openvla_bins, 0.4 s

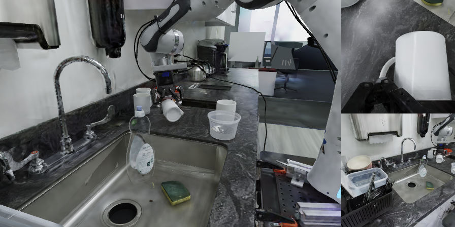R -1 -11 924, 19 97 -13, -96 15 -24, 68. Camera 487, 0 -94 -33

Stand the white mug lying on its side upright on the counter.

141 106 140 220 173 123 84
